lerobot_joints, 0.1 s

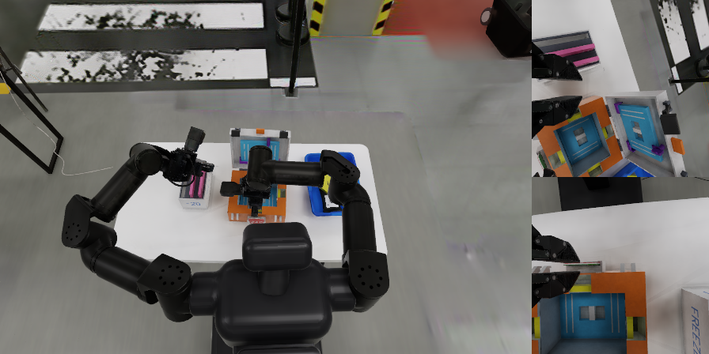R joints -88 -8 90 -92 -80 84 2, 371 36 156, 2 3 -100, 99 -10 2, 13. L joints -73 63 -57 -108 125 67 47, 500 214 309, 51 -22 -83, -41 -91 -1, 22. Camera -129 30 1339, 49 -3 -87, -3 -100 2
{"right_j1.pos": -88.0, "right_j2.pos": -8.4, "right_j3.pos": 90.5, "right_j4.pos": -92.2, "right_j5.pos": -79.9, "right_j6.pos": 84.4, "right_j7.pos": 2.5, "right_grip.pos": 12, "left_j1.pos": -73.5, "left_j2.pos": 63.2, "left_j3.pos": -56.6, "left_j4.pos": -108.0, "left_j5.pos": 124.7, "left_j6.pos": 67.1, "left_j7.pos": 47.1, "left_grip.pos": 22}

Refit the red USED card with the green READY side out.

{"right_j1.pos": -89.2, "right_j2.pos": -6.5, "right_j3.pos": 97.9, "right_j4.pos": -90.5, "right_j5.pos": -78.8, "right_j6.pos": 79.2, "right_j7.pos": 5.7, "right_grip.pos": 11, "left_j1.pos": -73.5, "left_j2.pos": 63.2, "left_j3.pos": -56.6, "left_j4.pos": -108.1, "left_j5.pos": 124.7, "left_j6.pos": 67.1, "left_j7.pos": 47.1, "left_grip.pos": 22}
